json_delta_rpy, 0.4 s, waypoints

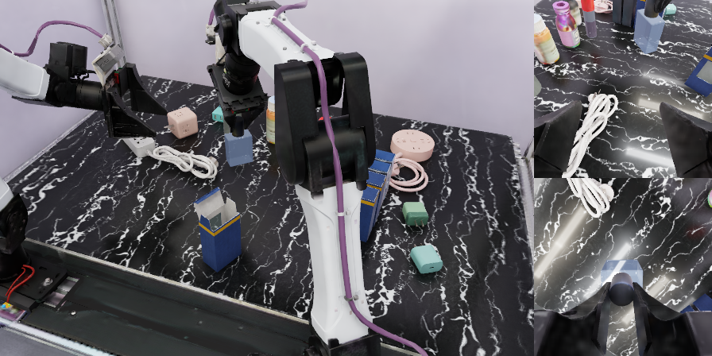R 346 18 199, 40 39 -83, 71 -71 1, 23. L 333 199 169, 33 -94 -10, -94 -34 5, 86. Camera -305 -324 651, 72 31 -63, 40 -92 0

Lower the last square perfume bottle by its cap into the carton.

{"right": {"position": {"x": -72.1, "y": -19.0, "z": 45.9}, "rotation": {"roll": 0.8, "pitch": 0.2, "yaw": 12.1}, "grip": 0.20}, "left": {"position": {"x": 13.9, "y": 17.4, "z": 8.1}, "rotation": {"roll": 0.2, "pitch": -1.1, "yaw": 3.1}, "grip": 1.00}}
